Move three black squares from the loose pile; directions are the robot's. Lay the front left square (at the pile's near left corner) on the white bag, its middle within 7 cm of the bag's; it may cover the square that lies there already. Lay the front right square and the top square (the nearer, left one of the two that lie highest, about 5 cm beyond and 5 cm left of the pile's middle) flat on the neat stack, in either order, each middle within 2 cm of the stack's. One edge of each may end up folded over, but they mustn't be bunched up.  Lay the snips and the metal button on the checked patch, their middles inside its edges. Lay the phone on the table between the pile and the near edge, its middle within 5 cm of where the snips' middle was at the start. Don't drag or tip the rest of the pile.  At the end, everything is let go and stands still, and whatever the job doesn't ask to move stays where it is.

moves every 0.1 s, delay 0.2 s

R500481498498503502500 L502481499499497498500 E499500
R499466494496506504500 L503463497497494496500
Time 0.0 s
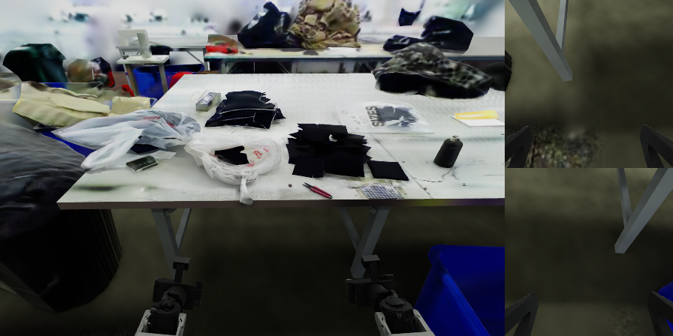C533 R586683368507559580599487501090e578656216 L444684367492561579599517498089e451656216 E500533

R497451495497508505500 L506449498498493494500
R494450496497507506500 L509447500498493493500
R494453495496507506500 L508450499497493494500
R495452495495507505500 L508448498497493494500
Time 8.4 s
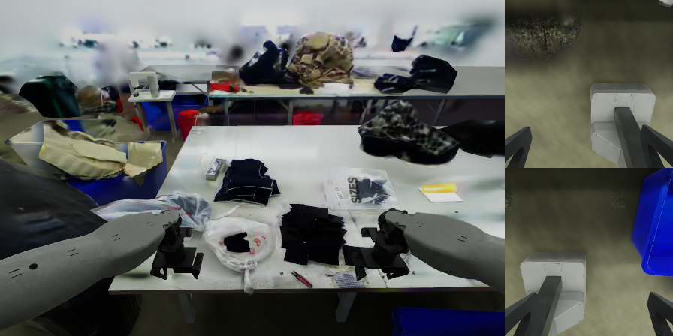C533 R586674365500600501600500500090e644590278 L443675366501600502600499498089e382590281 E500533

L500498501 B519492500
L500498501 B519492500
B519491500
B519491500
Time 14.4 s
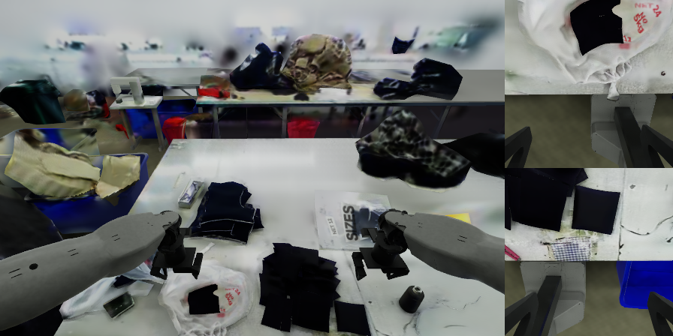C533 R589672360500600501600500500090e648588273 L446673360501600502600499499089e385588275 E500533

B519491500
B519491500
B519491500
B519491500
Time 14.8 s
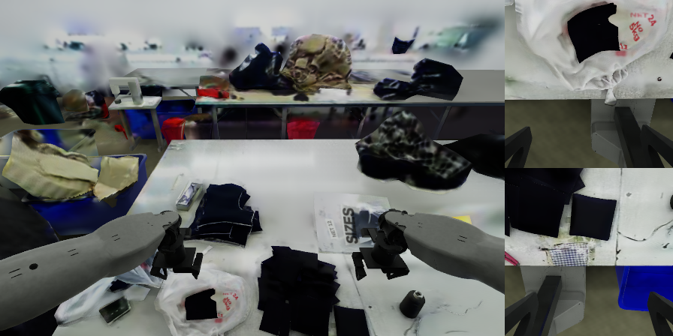C533 R591672366500600501600500499090e648587279 L447672368501600502600499498089e386588283 E500533

B519492500
B519492500
B519492500
B519491500
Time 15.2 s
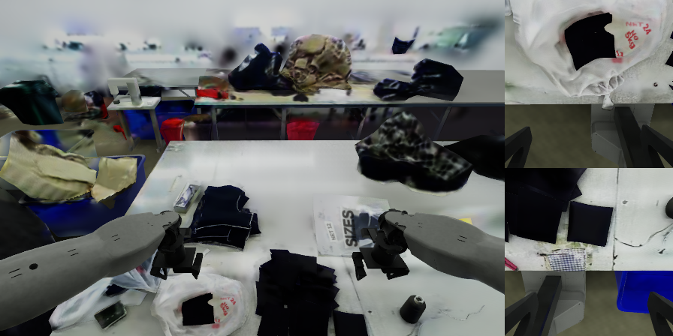C534 R589671358500600501600500500090e647586271 L446672359501600502600499498089e385587274 E500533

B519491500
B519491500
B519491500
B519492500
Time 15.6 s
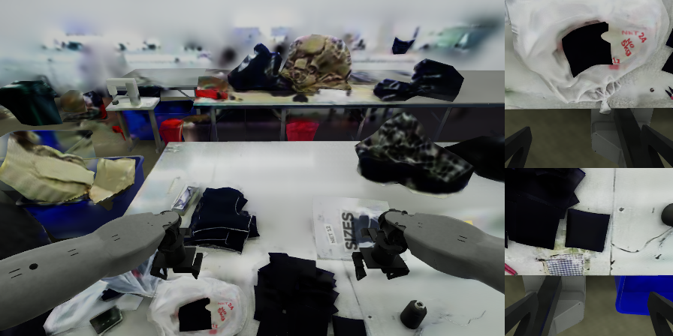C534 R588673361500600501600500500090e646588274 L444674362501600502600499498089e384589276 E500533

B519492500
B519492500
B519491500
B519491500
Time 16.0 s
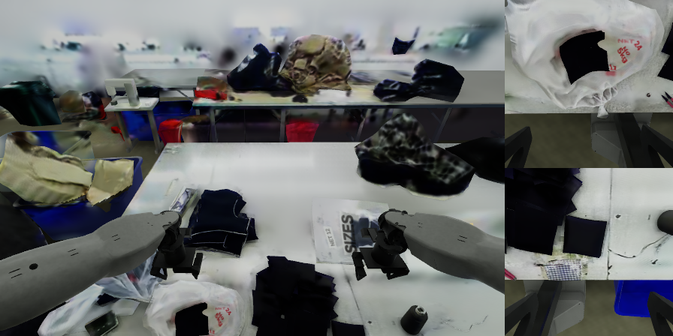C533 R593670362500600501600500499090e651585275 L450671364501600502600499498089e388586279 E500533

B519491500
B519491500
B519492500
B519492500
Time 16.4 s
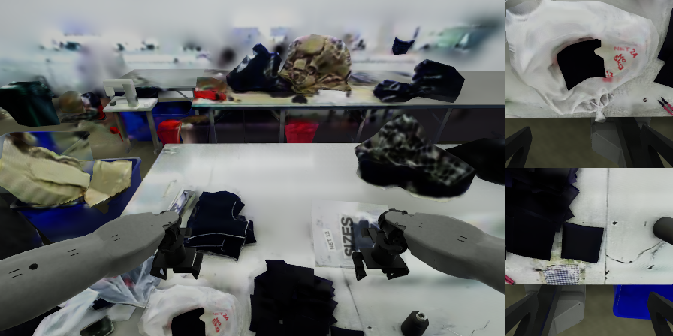C533 R588674362500600501600500501090e646589276 L444675362501600502600499499089e384590276 E500533

B519492500
B519491500
B519491500
B519491500
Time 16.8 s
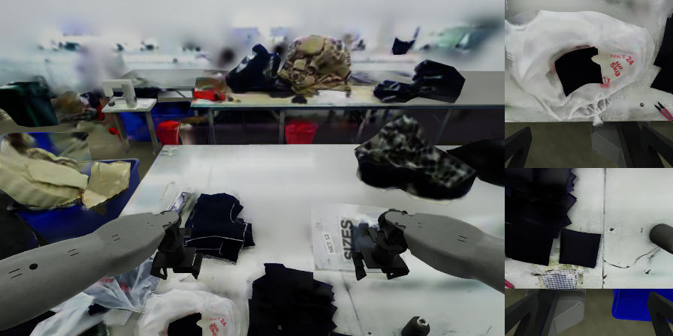C533 R585671364500600501600500500090e644586277 L442672365501600502600499498089e381587280 E500533

B519491500
B519492500
B519492500
B519492500
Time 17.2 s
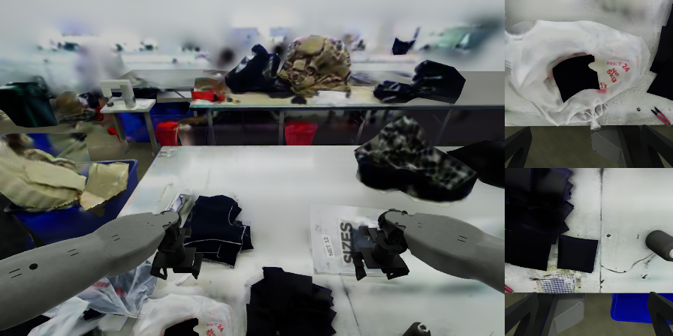C533 R590671363500600501600500499090e647587276 L446672365501600502600499498089e385587280 E500533

B519491500
B519491500
B519491500
B519491500
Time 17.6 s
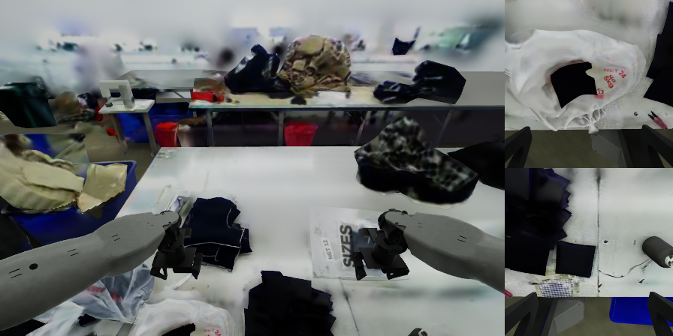C534 R590675360500600501600500500090e649590273 L447675361501600502600499498089e386591276 E500533

B519491500
B519492500
B519492500
B519492500
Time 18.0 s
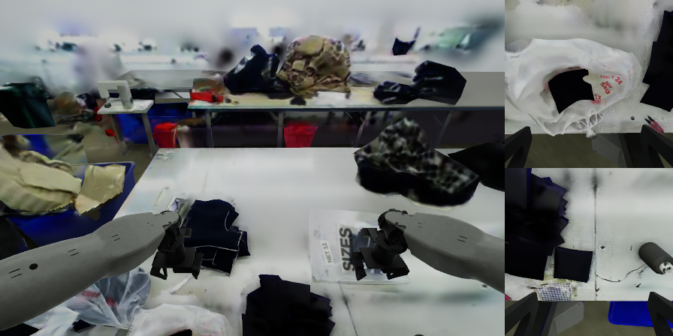C533 R591670358500600501600500499090e649586271 L448671360501600502600499498089e387586275 E500533

B519491500
B519491500
B519491500
B519491499
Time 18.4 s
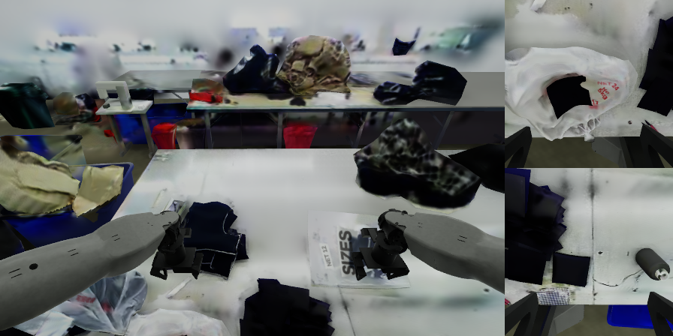C534 R591673360500600501600500499090e648588274 L447673362501600502600499498089e386588277 E500533

B519492500
B519492500
B519492500
B519491500
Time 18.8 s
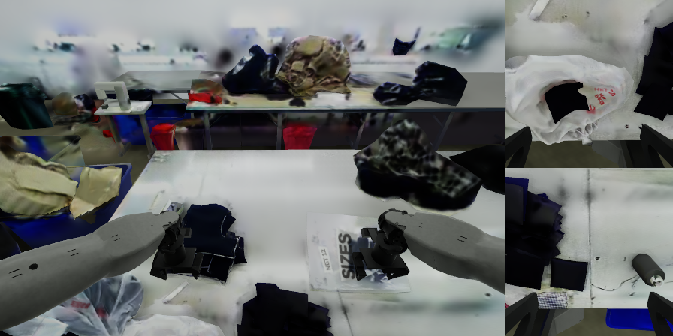C534 R588674359500600501600500500090e646589272 L444674360501600502600499498089e383589275 E500533

B519491500
B519491500
B514493500
B509495500
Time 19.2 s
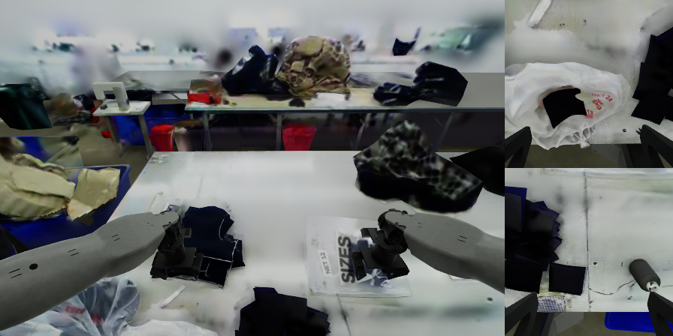C533 R589671360500600501600500500090e647586274 L445671361501600502600499498089e384587276 E500533

B505497500
hold
hold
hold
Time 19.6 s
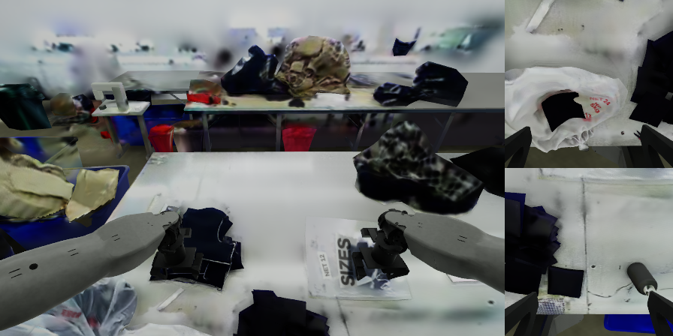C533 R591674358500600501600500500090e649590272 L447675360501600502600499498089e387590274 E500534

E500677
E500677
E500637
E500562
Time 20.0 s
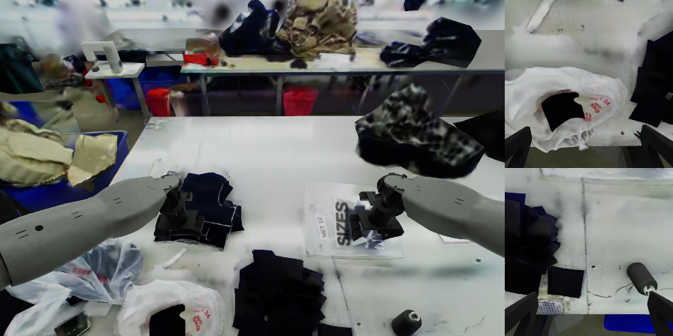C542 R590670359500600501600500499090e648586272 L447671361501600502600499498089e386586276 E500545

E500512
hold
hold
B502504500
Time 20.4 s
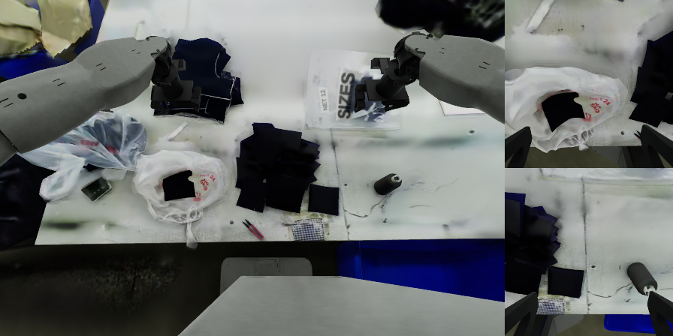C569 R590668360500600501600500500090e648584273 L447669361501600502600499498089e385584276 E500569

B502509500
B502514500
B501518500
B501520500
B501520500
B501520500
B501520500
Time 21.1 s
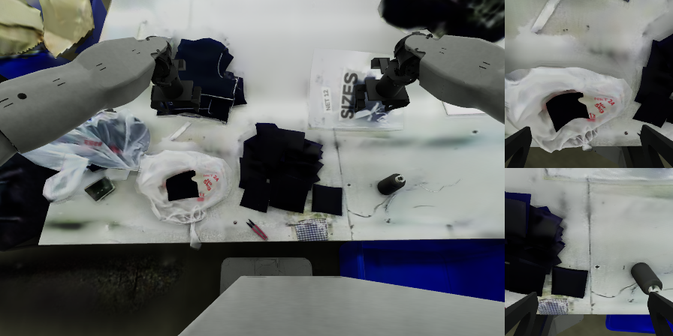C569 R589661359500600501600500503090e649576274 L445661356501600502600499501089e387576269 E500569

B501520500
B501521500
B501521500
B501521500
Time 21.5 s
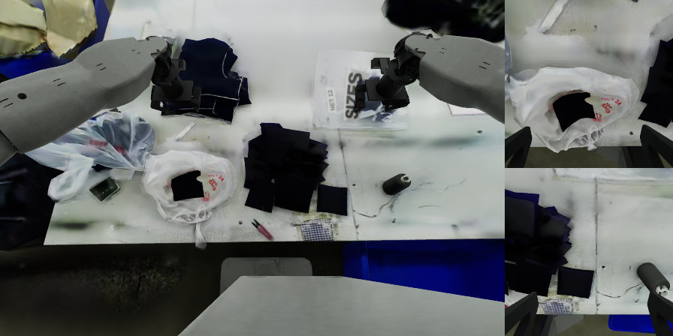C570 R584666357500600501600500501090e643581271 L441666357501600502600499499089e381581271 E500569

B501521500
B501520500
B501520500
B501520500
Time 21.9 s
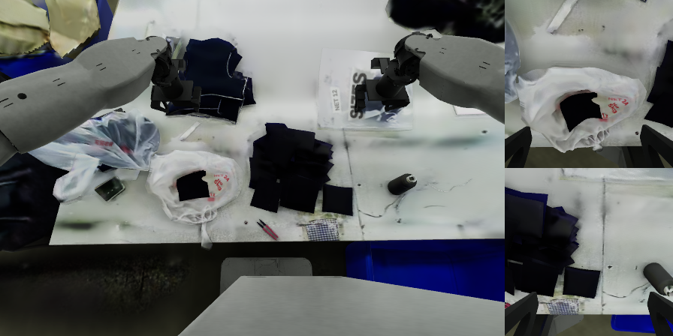C570 R594665359500600501600500500090e652580272 L450665359501600502600499499089e390580274 E500569

B501520500
B501521500
B501521500
B501521500
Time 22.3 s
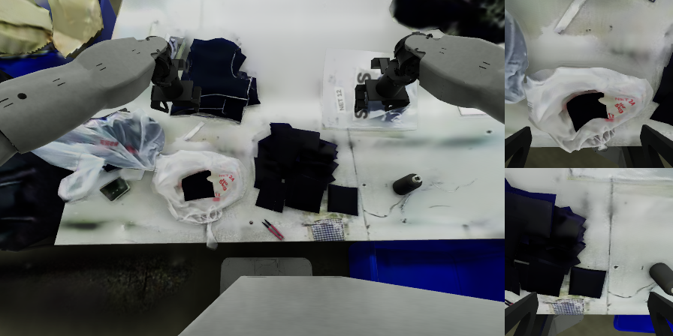C569 R590664357500600501600500500090e649579271 L447665358501600502600499499089e386580272 E500569

B501521500
B501520500
B501520500
B501520500
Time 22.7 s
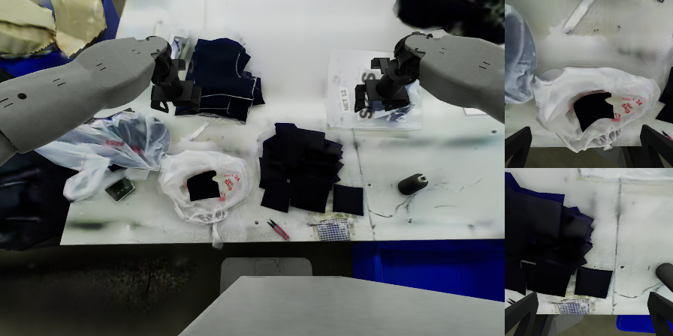C570 R586664357500600501600500501090e645579271 L442664357501600502600499499089e382579272 E500569

B501520500
B501521500
B501521500
B501521500
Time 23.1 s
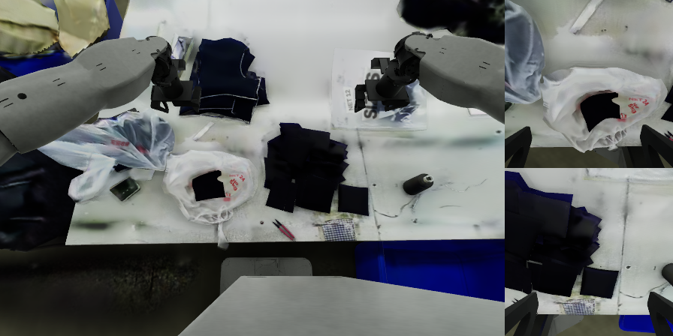C569 R589663362500600501600500500090e647578275 L446663364501600502600499498089e385579278 E500569

B501521500
B501520500
B501520500
B501520500
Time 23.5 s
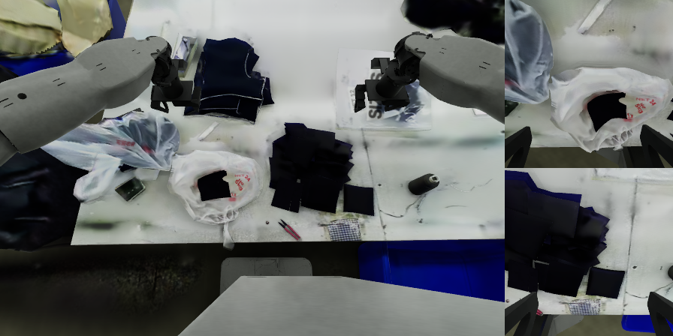C569 R587663357500600501600500501090e646579271 L444664357501600502600499499089e384579271 E500569

B501520500
B501521500
B501516500
B501511500
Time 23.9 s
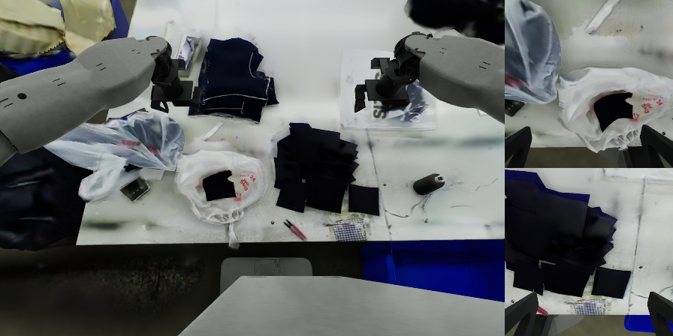C569 R589663358500600501600500500090e647578272 L445664359501600502600499498089e385579274 E500569

B501506500
hold
hold
hold
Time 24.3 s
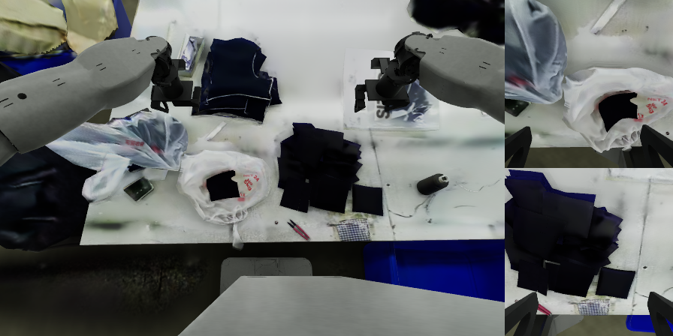C570 R588664358500600501600500501090e647579272 L444665357501600502600499499089e385580272 E500569

R492506491500496500460
R482514481500492500460
R476520472499489501460
R481516477498492501470e500492505
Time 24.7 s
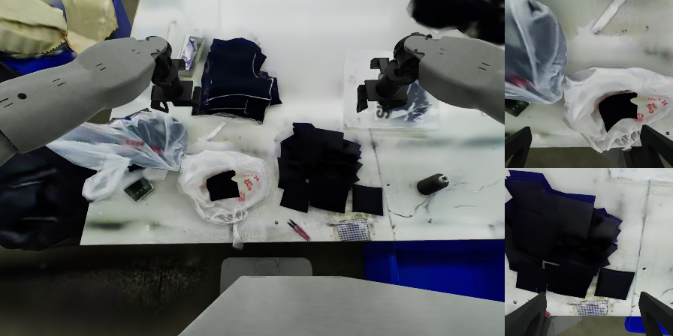C570 R587665357501600502600499503065e647580271 L444665357501600502600499499089e385580272 E500569

R483514480499493500485e499489508
R481509484501491500500e498491507
R476505487503490500500
R480506487501493501500
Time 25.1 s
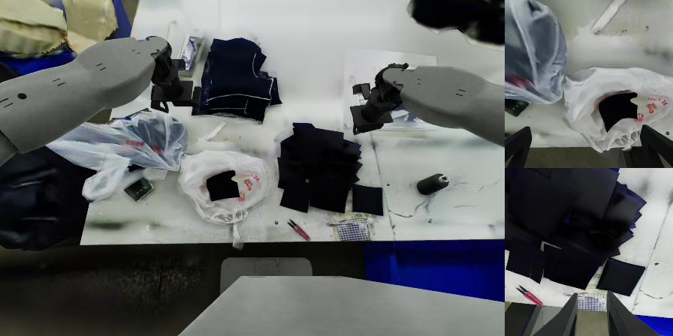C570 R580675345501600498599499516023e647580271 L444665357501600502600499499089e385580272 E500569

R480512482499492501500
R480517477499491500500
R477520473499490500500
R480514478499492501500
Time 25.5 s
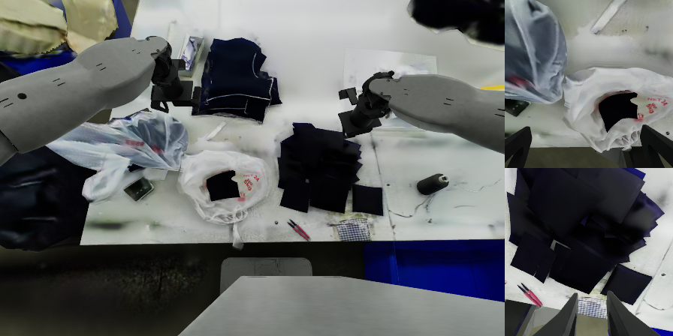C570 R572677341500600502596499527023e645581272 L444665357501600502600499499089e385580272 E500569

R480513480499492500500
R480515479500491500500
R476517475500489501500
R480513480499492501500
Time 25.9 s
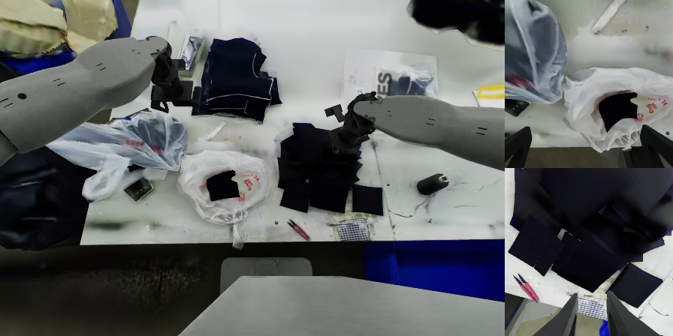C570 R566684333501600501593499538023e643585272 L444665357501600502600499499089e385580272 E500569

R481514478498493500500
R479515478499491500500
R476517475500489500500
R480512480499492501500
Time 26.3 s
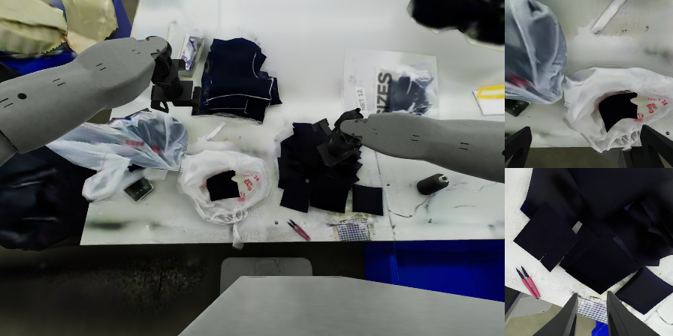C570 R559690325500600501588499548023e641588273 L444665357501600502600499499089e385580272 E500569

R481514477499492501500e492515496
R480515478500491500500e490518495
R477519472499490500500
R481515475498492500500
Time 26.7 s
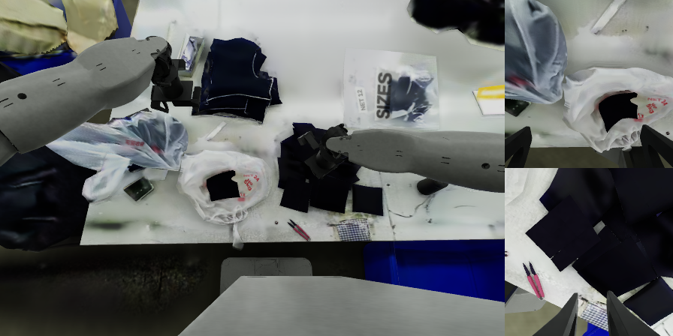C570 R551695319500600502581499558023e637593273 L444665357501600502600499499089e385580272 E500569

R479512478499492501500
R479513479500491500500
R477516477500490500500
R480511482499492501500e488516495
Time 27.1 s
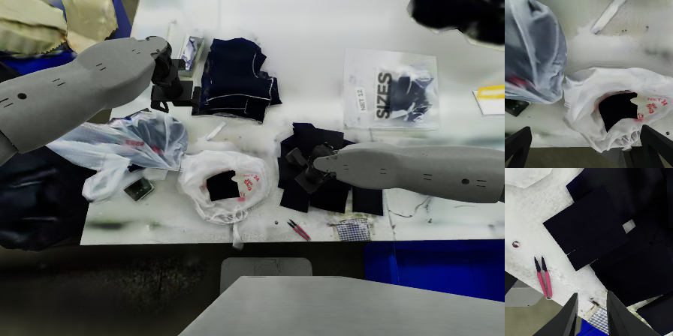C570 R544702309500600501574499567023e633599272 L444665357501600502600499499089e385580272 E500569

R480514477498492501500e488519493
R481517475499491500500
R479521470499490499500
R481512480499493500500
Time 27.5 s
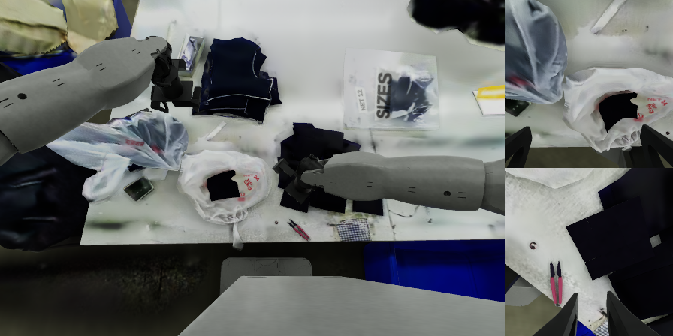C570 R536706303499600502565499576023e628604272 L444665357501600502600499499089e385580272 E500569

R479511481499492501500
R479514479500490500500e484516495
R478518477500490499500e481518495
R482514477498493500500
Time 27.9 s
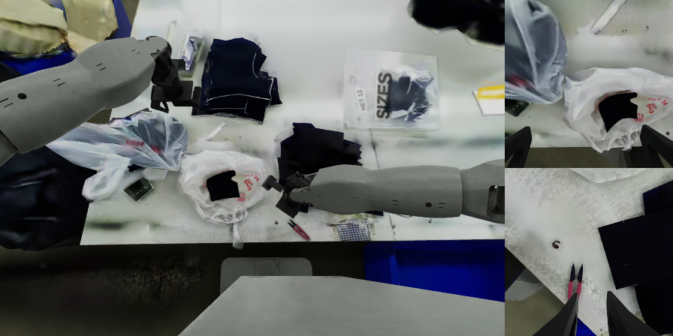C570 R529713294499600501555499583023e623609272 L444665357501600502600499499089e385580272 E500569

R483516479498494501500
R487518488500495501500
R491519492501496500500e487514491
R490515492500496500500e489514489
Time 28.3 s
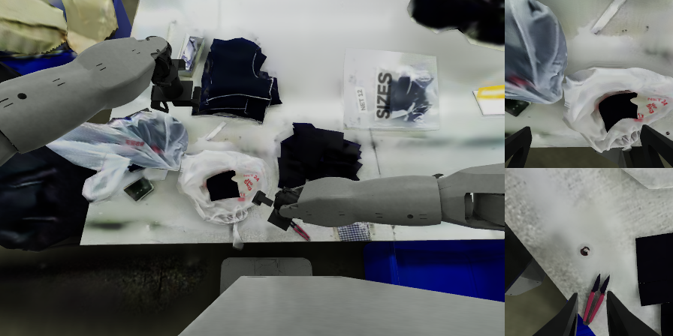C570 R522719286500600499546501589023e617614271 L444665357501600502600499499089e385580272 E500569

R491514487499497500500
R495510487
R498507496
R500507500
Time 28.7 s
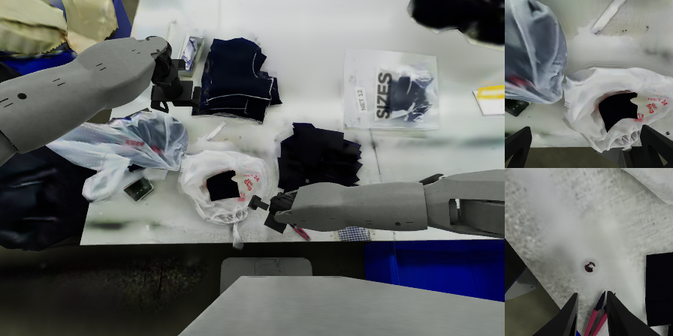C570 R519725284499600501543500591023e613618269 L444665357501600502600499499089e385580272 E500569

R501508501e498506492
R499507500e498508490
R499509495
R501509494
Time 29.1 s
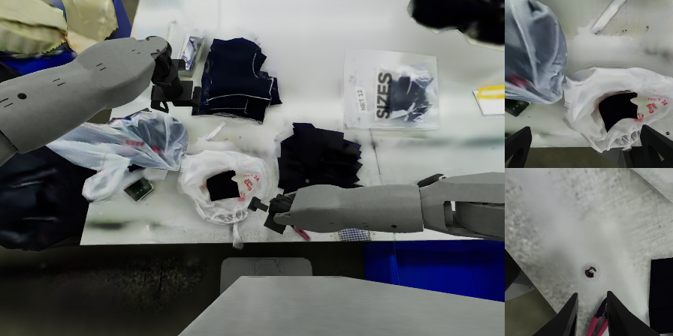C570 R519728285499600502542499591023e612619268 L444665357501600502600499499089e385580272 E500569

R500506497
hold
Re500502495
Re500502495
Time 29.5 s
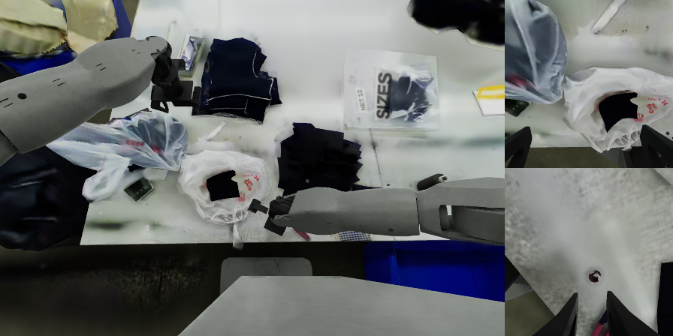C570 R520731284500600500542500591023e611621267 L444665357501600502600499499089e385580272 E500569

hold
R502500498
R501500498
hold
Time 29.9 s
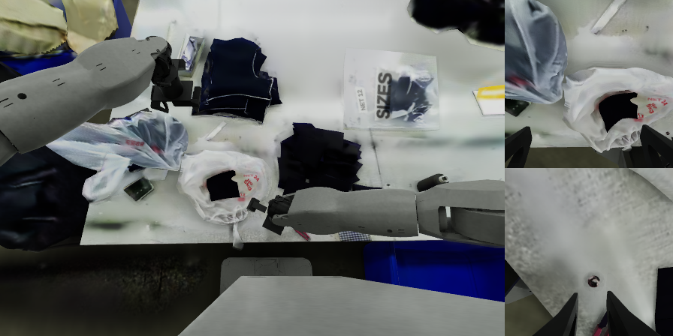C570 R518730284499600501543500591023e611622266 L444665357501600502600499499089e385580272 E500569

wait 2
R505505500
R508510501
R507509501
R502508502e499505492
